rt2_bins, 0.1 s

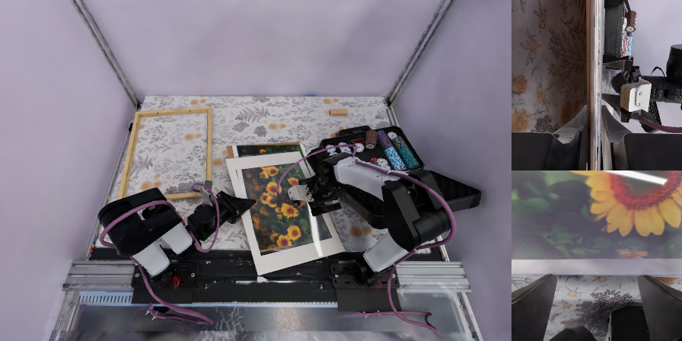R 250 -214 17, -1 9 -100, 96 28 1, 82. L 217 43 75, 74 -63 -23, 7 -26 96, 10. Camera -121 11 854, 51 2 -86, 0 -100 -2

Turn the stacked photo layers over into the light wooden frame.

0 128 128 128 128 128 128 16 128 128 128 128 128 128 255
